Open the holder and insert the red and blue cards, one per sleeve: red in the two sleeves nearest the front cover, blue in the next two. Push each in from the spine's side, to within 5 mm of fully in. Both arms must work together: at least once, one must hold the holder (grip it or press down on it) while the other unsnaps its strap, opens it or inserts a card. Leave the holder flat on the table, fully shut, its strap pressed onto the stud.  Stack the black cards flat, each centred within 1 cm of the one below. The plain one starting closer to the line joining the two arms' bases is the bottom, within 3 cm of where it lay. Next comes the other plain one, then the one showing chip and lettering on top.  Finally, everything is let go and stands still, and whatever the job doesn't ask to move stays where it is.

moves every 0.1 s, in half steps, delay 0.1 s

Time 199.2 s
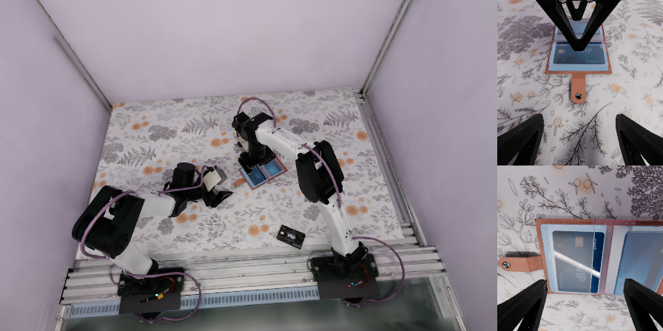C560 R504720369500600499584500554073 L477721352572555542552498414070

R498520496
R498520496
R498520496
R498518496
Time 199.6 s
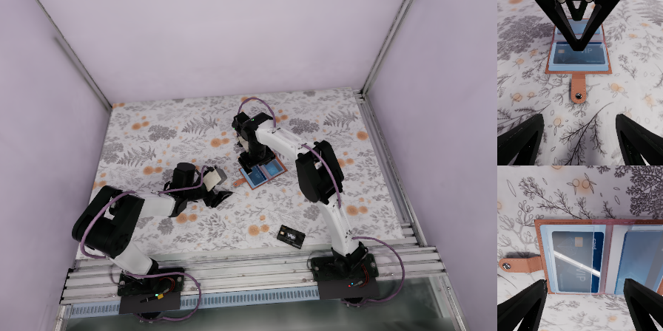C560 R504720369500600499585500552073 L477721352572555542552498414070

R498516496
R497510497
R499504499
hold
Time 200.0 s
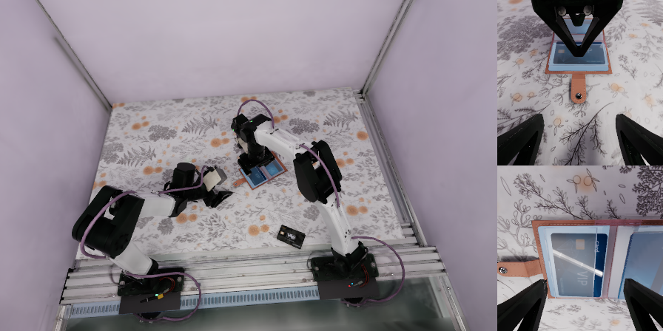C560 R504722368501600498585500552073 L477721352572555542552498414070

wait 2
R501506499
R501512499
R501518499
R500522497
R500518500
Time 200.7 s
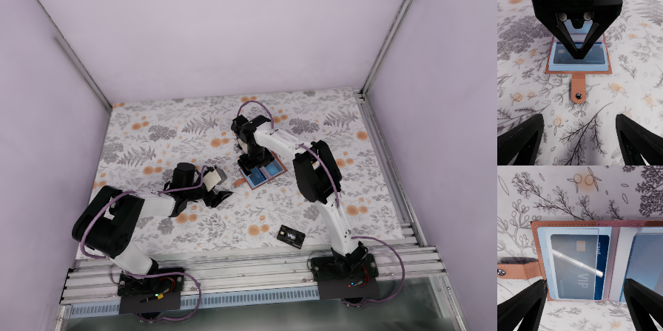C560 R504724368501600498585500552073 L477721352572555542552498414070

R500516500
R500516500
R500518500
R500518500
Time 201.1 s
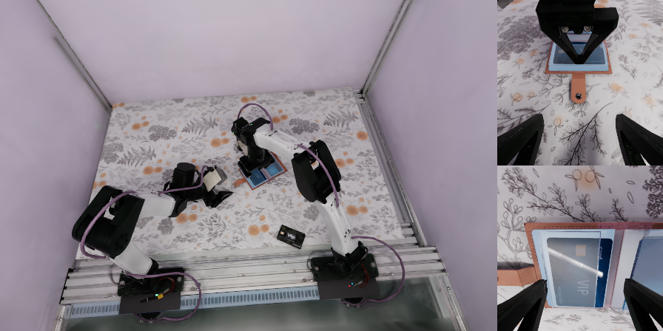C560 R504726368501600498585500552073 L477721352572555542552498414070

R499516501
R500514500
R500508500
R500506500
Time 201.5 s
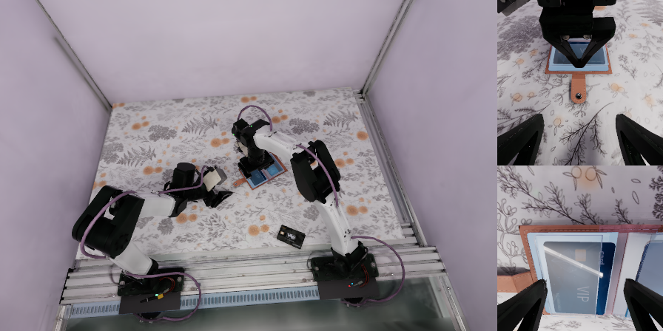C560 R504728368501600498585500552073 L477721352572555542552498414070

R500508500
R500508500
R500508500
R500506500
R500506500
R500506500
R500506500
R500506500
R500506500
R500506500
R500506500
R500504500500502500479
R500502500500502500479
R504502501501502499486
